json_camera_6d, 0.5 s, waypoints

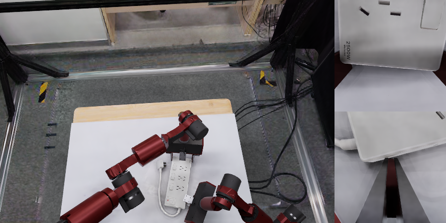R 92 382 1133, -29 31 90, 42 -81 41, 0. L 67 208 1223, -1 65 76, -100 -7 5, 86. Camera 1203, -1 -46 -89
{"right": {"position": [0.092, 0.382, 1.133], "rotation": [-0.861, -0.496, -0.109, 0.415, -0.811, 0.413], "gripper": 0.000}, "left": {"position": [0.067, 0.208, 1.223], "rotation": [-0.087, 0.760, -0.644, -0.996, -0.071, 0.050], "gripper": 0.086}}

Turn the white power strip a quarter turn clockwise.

{"right": {"position": [0.074, 0.381, 1.133], "rotation": [-0.860, -0.498, -0.109, 0.417, -0.810, 0.413], "gripper": 0.000}, "left": {"position": [0.075, 0.208, 1.223], "rotation": [-0.198, 0.759, -0.620, -0.980, -0.169, 0.105], "gripper": 0.082}}
